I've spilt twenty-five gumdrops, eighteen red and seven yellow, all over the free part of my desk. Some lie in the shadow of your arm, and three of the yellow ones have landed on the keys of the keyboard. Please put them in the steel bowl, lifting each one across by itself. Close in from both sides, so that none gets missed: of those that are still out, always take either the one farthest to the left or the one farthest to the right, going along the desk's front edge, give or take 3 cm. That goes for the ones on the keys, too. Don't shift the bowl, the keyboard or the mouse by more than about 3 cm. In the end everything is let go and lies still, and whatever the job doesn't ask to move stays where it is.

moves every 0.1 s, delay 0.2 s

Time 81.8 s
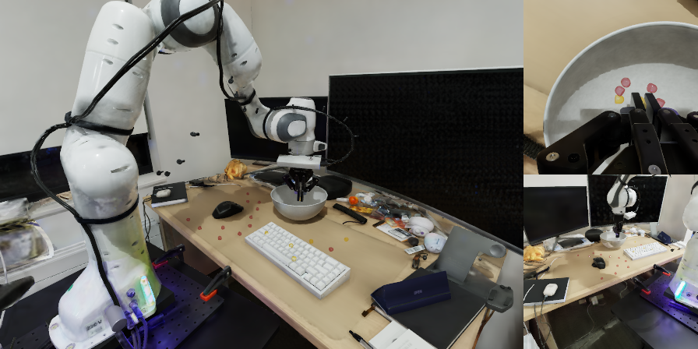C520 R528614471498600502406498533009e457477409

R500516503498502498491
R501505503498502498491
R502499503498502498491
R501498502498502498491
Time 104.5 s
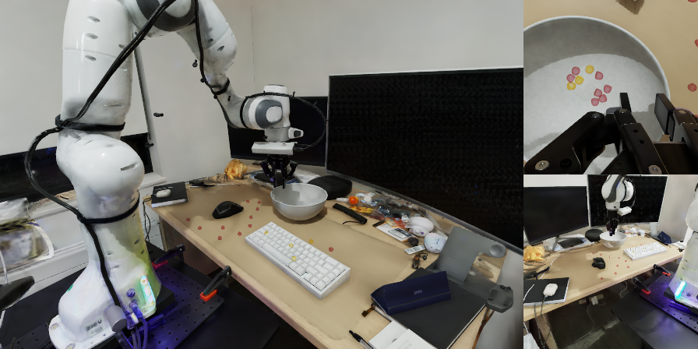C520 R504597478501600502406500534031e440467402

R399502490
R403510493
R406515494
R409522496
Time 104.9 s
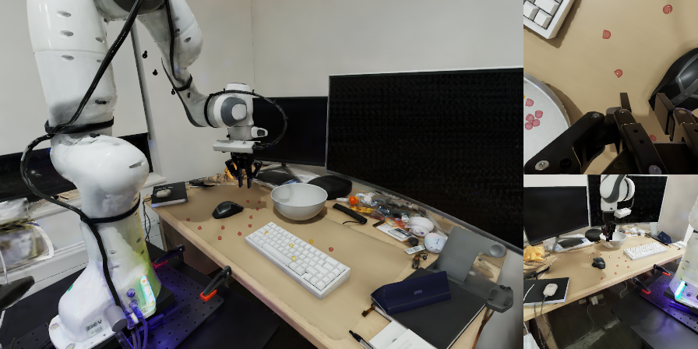C520 R472598477499600499406499534031e428461396

R411527497
R417531499
R423534500
R437535502
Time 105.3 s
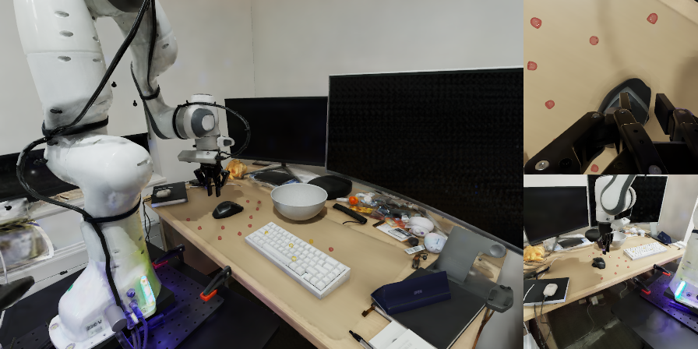C520 R441608475500600500406500534031e422461396

R448536504
R464531505
R474525506
R485516507
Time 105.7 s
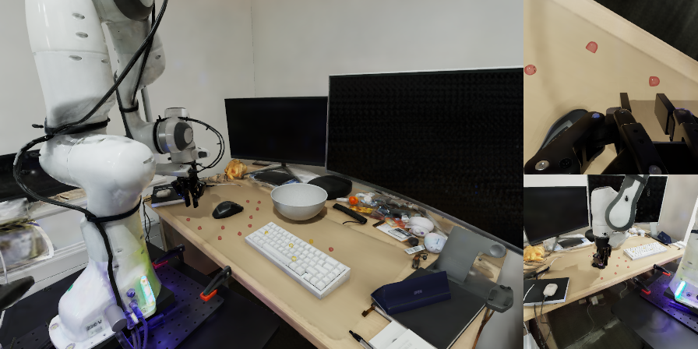C520 R426616474501600500406501534031e422462401

R492508508
R497503509
R499500509
R499499509
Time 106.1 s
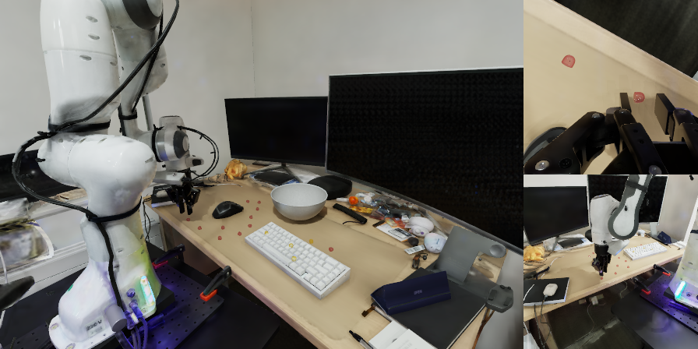C520 R423620474500600500406500534031e423464405

R499500508
R499501505
R499501502
hold
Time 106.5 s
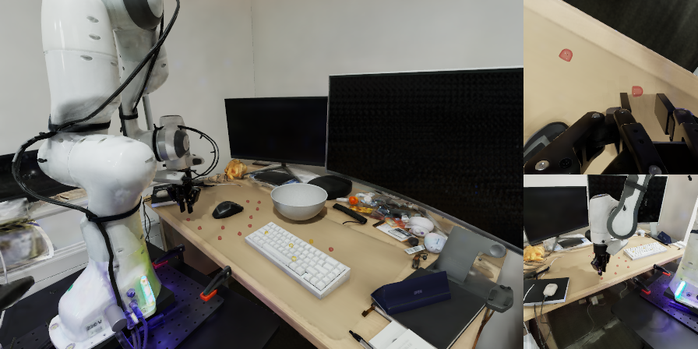C520 R423620476500600501406500535031e423464406

hold
hold
hold
R501499498
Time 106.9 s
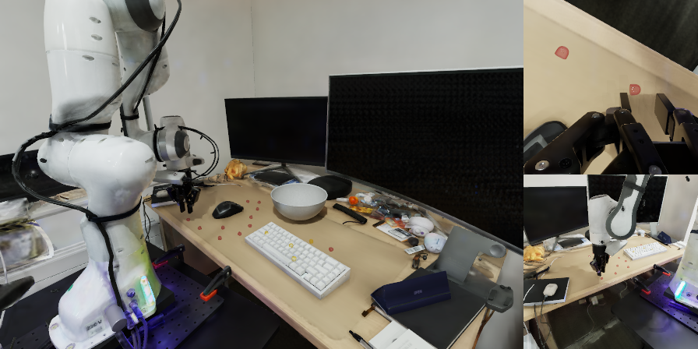C520 R423620476500600501406500535031e424464407

R501499498
R501499499
R502499499
R502499500
hold
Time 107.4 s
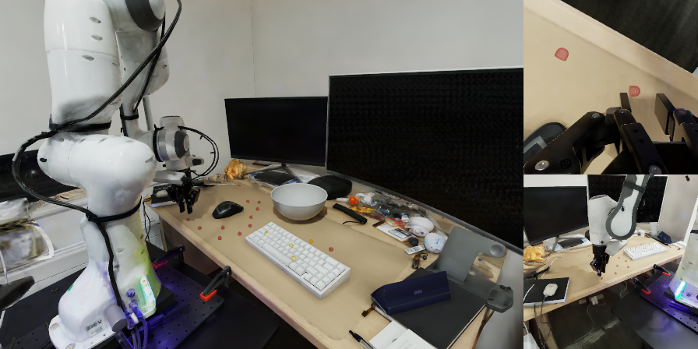C520 R422621476500600500406500535031e424464407

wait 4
R500504501
R500508502
R500515502
R500523503
R501526503
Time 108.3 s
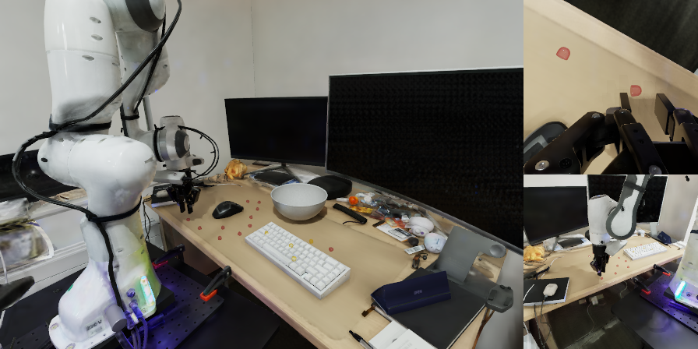C520 R423621476501600500406501534031e424465408

R499527504
R497522504
R496517503
R496512503
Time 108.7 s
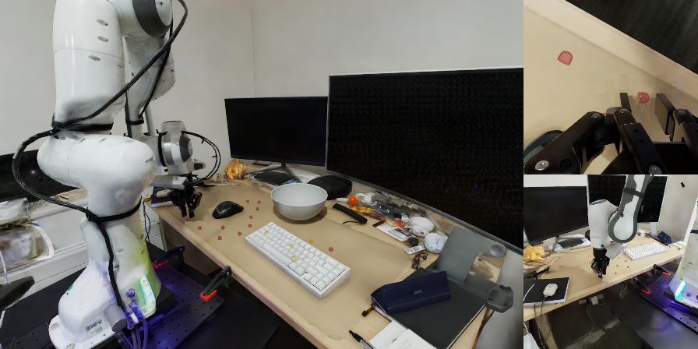C520 R424626475501600498406501535031e426467411

R496508504
R497506504
R497505504
R497505504
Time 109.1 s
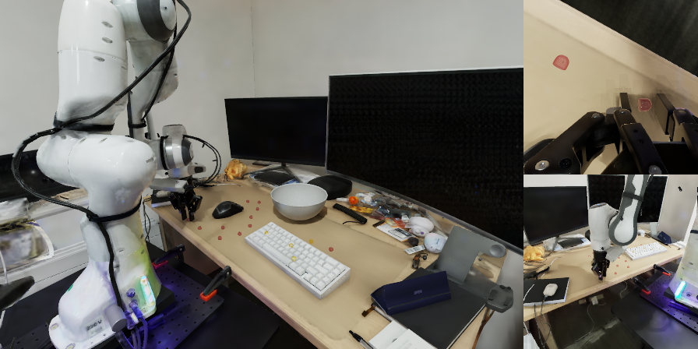C520 R424628475501600498406501535031e427468414

R497505504
R497505503
R498504501
R499503500500500501469
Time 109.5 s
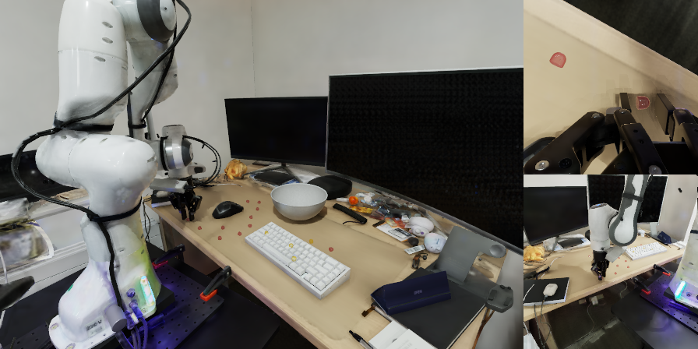C520 R423628476500600500406500535031e427468414

R500501500500500500469
R501500501500500500472
R501499501500500500483
R501499501500500500491
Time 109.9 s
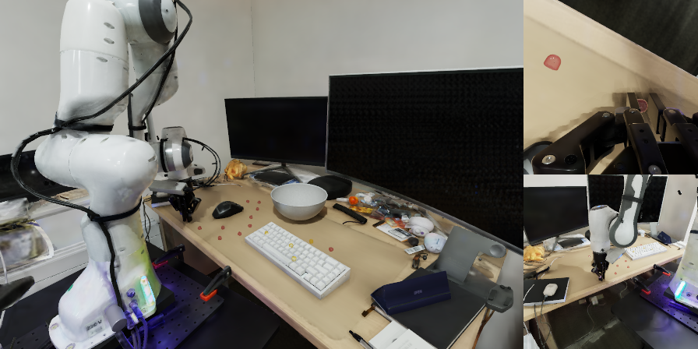C520 R423629476500600500406500535008e427469415

R500500500500500500493
R500500499500500500493
R500500499500500500493
R502491499
R505483499
R519466499
R533451498
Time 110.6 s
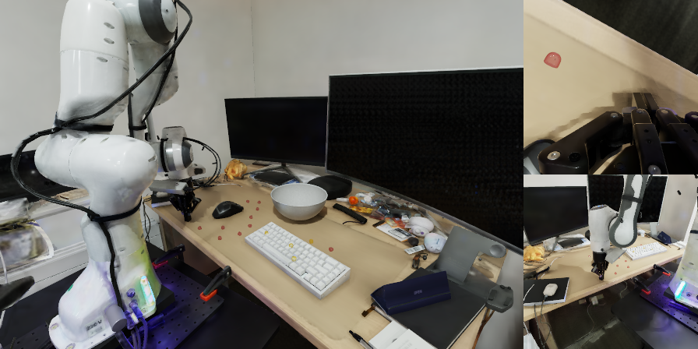C520 R423629476500600501406500535006e427468414

R555440496
R570434494
R580437492
R583442492
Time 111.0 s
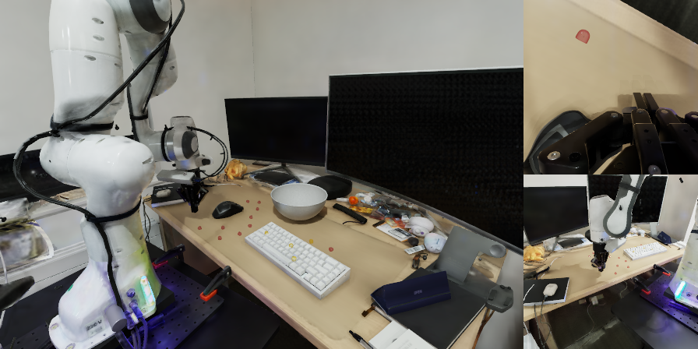C520 R436617479500600501407499536006e426464405

R586451492
R587458494498498501493
R588467496498498502493
R588474498498498503493
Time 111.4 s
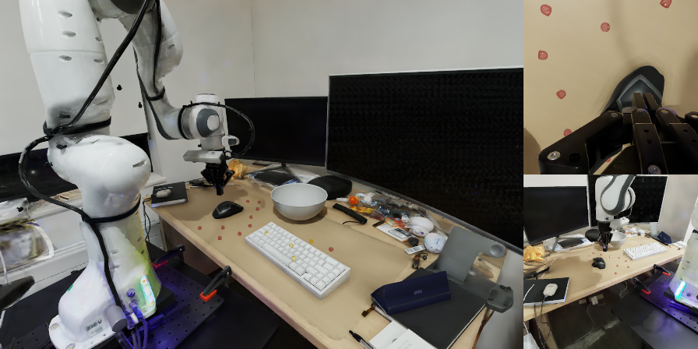C520 R463601478502600502407502536006e426461395

R590486500499498503493
R591497502499498504493
R590515504498498504493
R589530506498498504493
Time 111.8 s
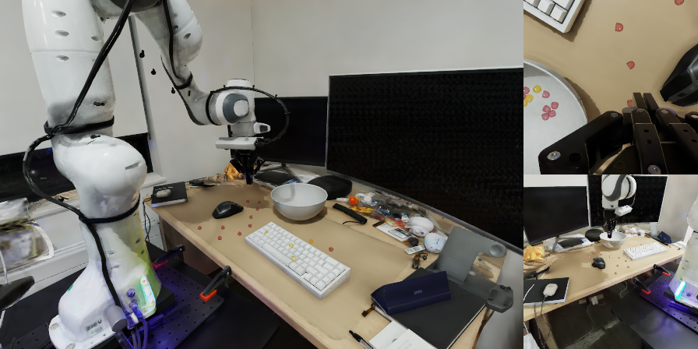C520 R491593477503600502407503536006e433463396

R575549507498498504493
R562563507498497504493
R542567508499497504493
R528565510500497503493
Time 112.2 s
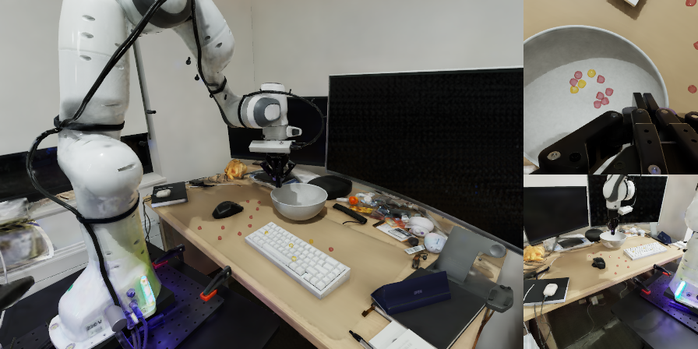C520 R515602476502600500407502537006e446470405

R516551509
R509538508
R506520506
R505508504
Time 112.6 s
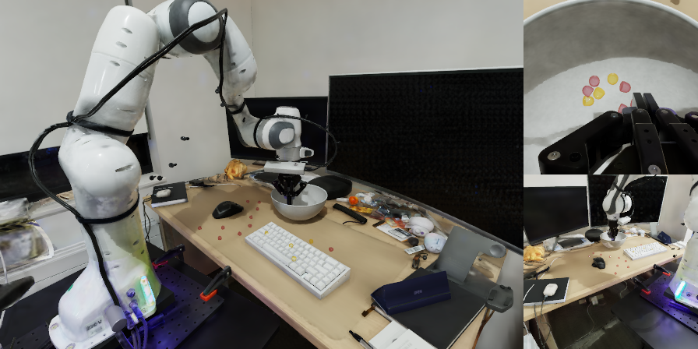C520 R521621478500600499407500536006e456479413

R504501502
R503499501
hold
hold
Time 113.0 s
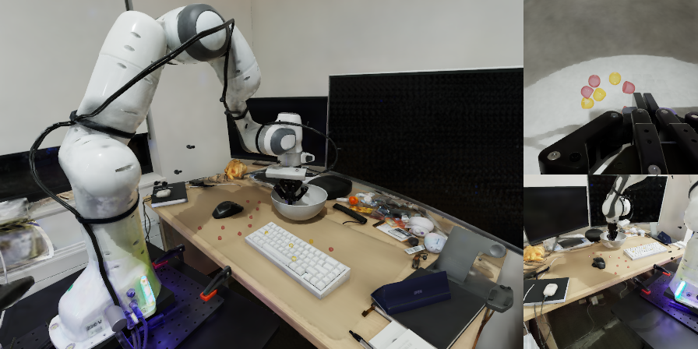C520 R522622479500600499406501535006e458481415

hold
hold
R498500502
R497500503
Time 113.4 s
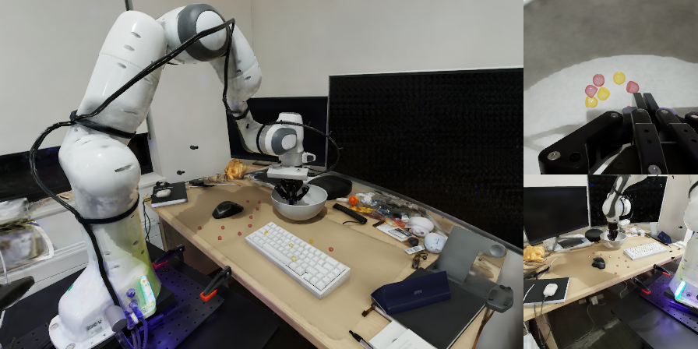C520 R523622478500600499406500534006e458481415

R497500503
R498500502
hold
hold
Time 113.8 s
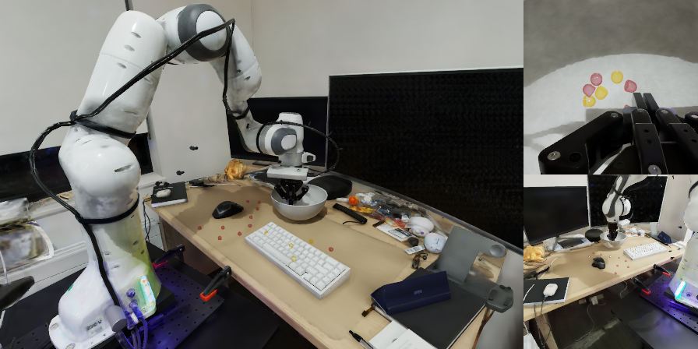C520 R522622479499600500406500534006e458481415

hold
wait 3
R500500500500501500524
R500500500500501500524
R502493496500501500523
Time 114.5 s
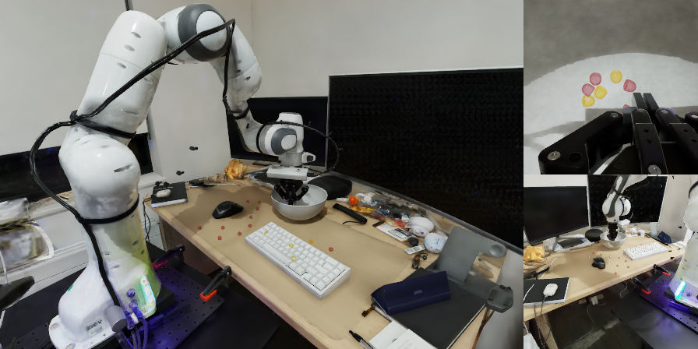C520 R522622479499600500406499534007e459481415

R504485492500500499514
R508467480
R511450469
R515436450
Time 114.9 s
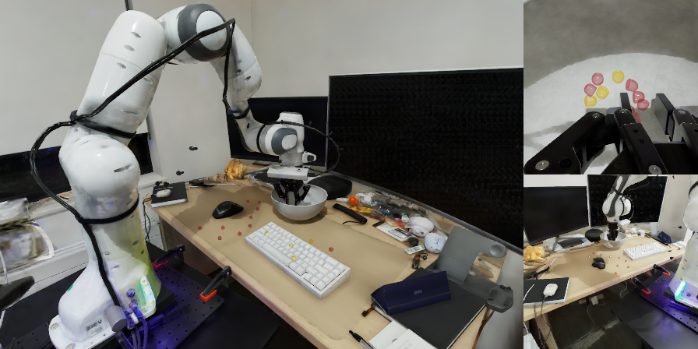C520 R524621478500600501406500535031e458480413

R515427434
R517437419
R518450409
R518482406
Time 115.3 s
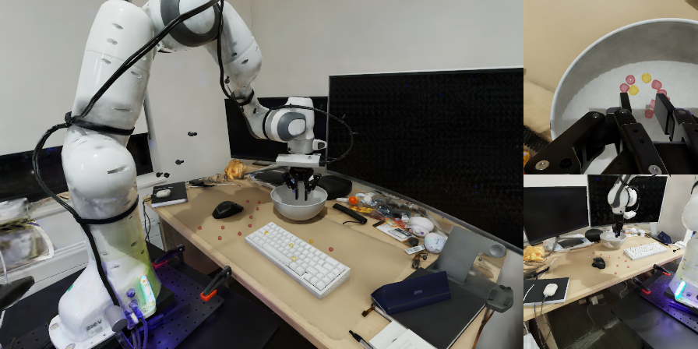C520 R533604465502600502406501535031e455474404

R518509408
R514535420499500503500
R514551434
R511555452
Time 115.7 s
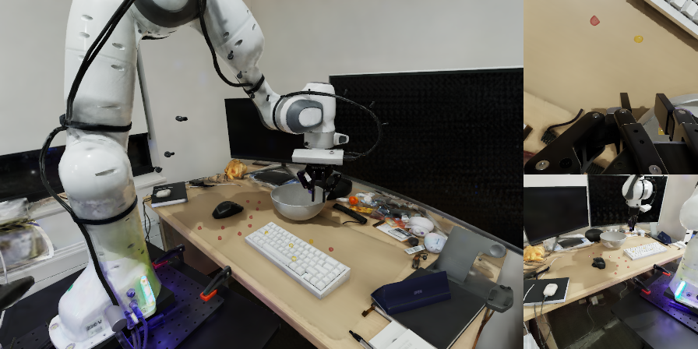C520 R542601438500600500406500535031e454470395

R510554465
R507543477
R506531485
R505516492
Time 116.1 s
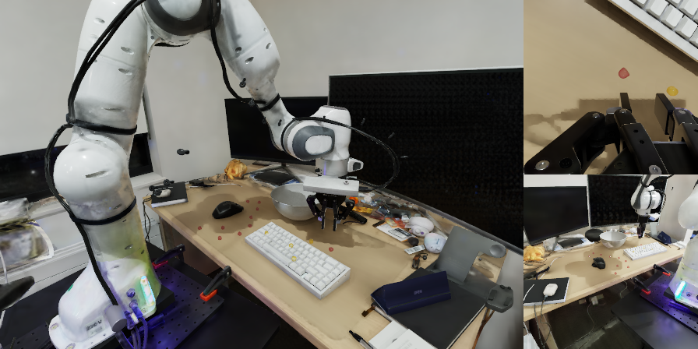C520 R545618424499600501407499536031e461474395

R504505496
R504499498
R504497499
R503498498
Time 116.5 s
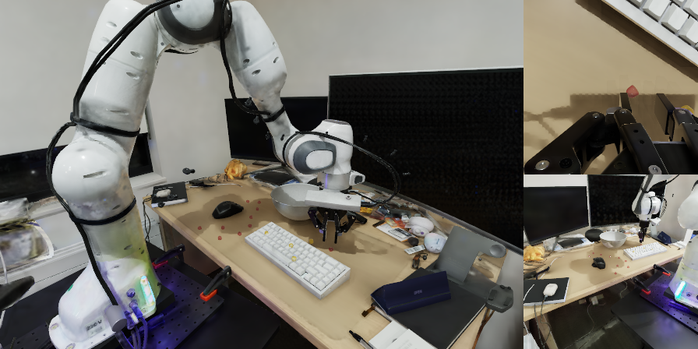C520 R546621423499600501407499536031e464477395

R502498498
R501499498
R501499498
hold
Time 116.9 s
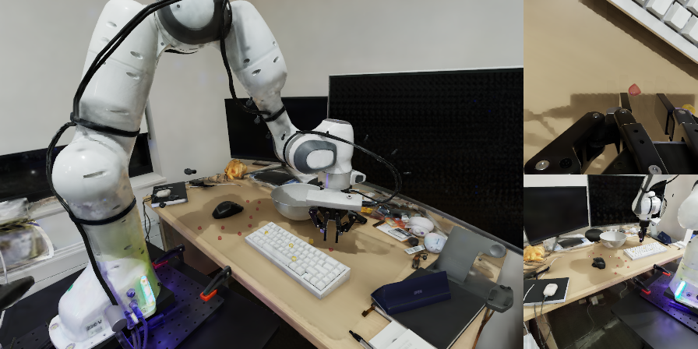C520 R546621422499600501406499535031e465477395

hold
hold
R499499502
hold
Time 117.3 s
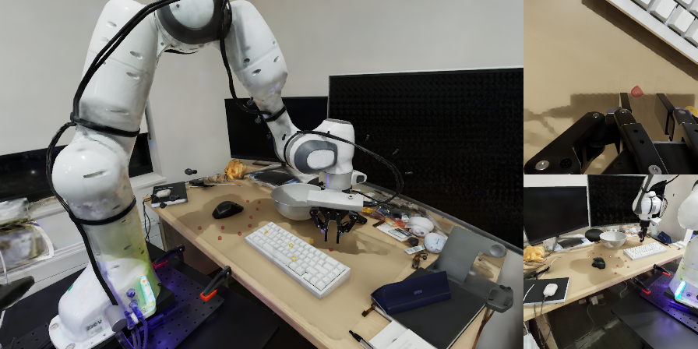C520 R547621422499600501406499535031e464477395

hold
hold
hold
hold
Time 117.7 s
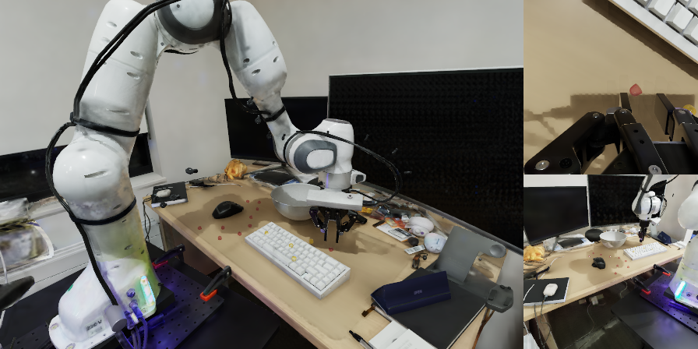C520 R546621422499600500406499535031e465477396

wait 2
R501504500
R502509501
R502516501
R503523501
R503526501
R503526501
R502521501
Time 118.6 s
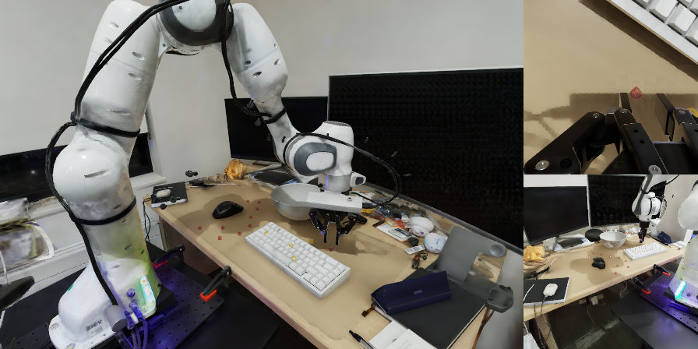C520 R546624422499600500406499535031e466478396

R501516501
R501511502
R502507502
R502505503
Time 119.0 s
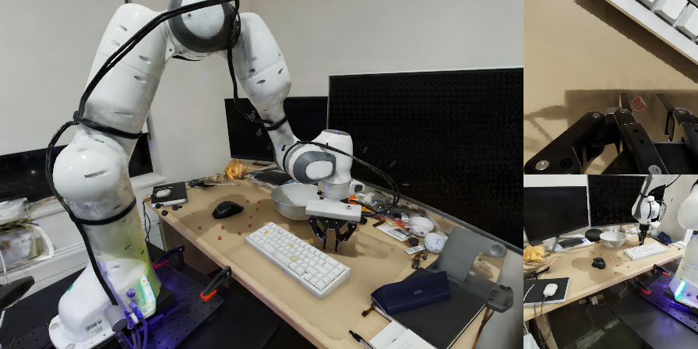C520 R546628422499600500406499535031e468480397

R502505503
R502505502
R502505502
R501505502
R501504502
R501503502500499500469
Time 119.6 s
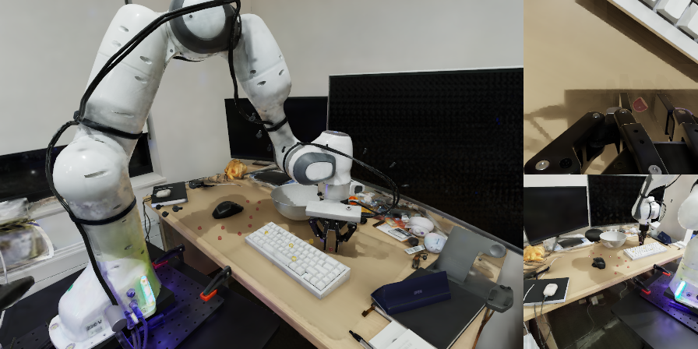C520 R546629422500600500406500535031e469481397

R501501501500499500469
R501500500500499500473
R500499499500500500483
R500499499500500500491
